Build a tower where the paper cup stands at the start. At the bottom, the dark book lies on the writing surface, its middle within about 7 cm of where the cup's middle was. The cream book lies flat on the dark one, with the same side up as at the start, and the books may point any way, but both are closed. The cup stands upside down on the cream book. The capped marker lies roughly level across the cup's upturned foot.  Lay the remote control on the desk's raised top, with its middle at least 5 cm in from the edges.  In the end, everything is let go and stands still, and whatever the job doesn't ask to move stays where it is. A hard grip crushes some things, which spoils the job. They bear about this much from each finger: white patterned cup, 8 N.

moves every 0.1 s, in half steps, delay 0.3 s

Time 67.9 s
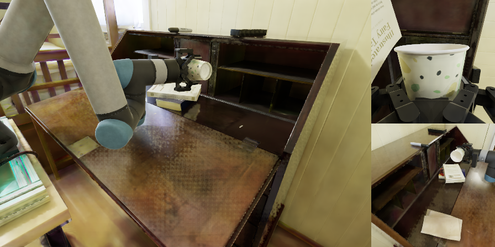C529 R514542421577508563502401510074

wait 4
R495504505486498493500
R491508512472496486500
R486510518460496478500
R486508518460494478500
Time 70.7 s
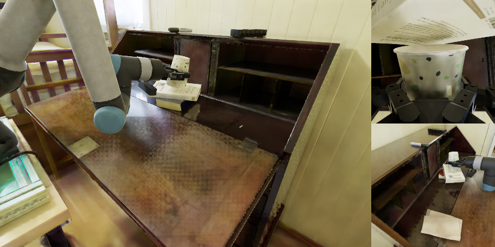C529 R499548438576517562438490578075

R496462499
R493426495
R490396494
R492396492
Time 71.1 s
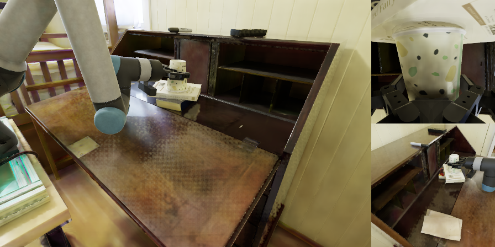C529 R498548438576517562438493578085

R495432495
R497468497
hold
hold
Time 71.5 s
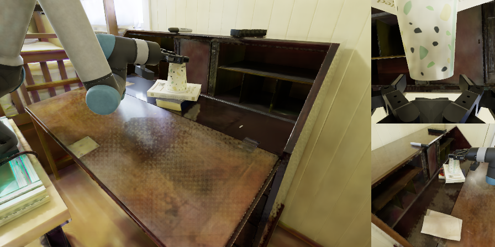C529 R497532437576517562438493578085

R491482514488498511500
R480464527477496524500
R472450537470496531500
R473452537472496529500
R477454536473496527500
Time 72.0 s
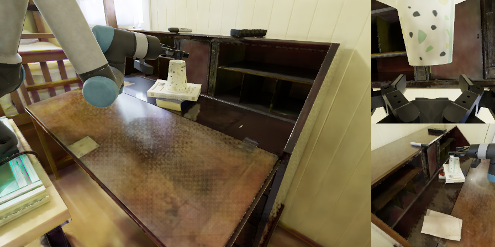C529 R496529438575523562438493578085

R479454535473496525500
R481456535477498524500
R484456537477498524500
R485460534478496521500
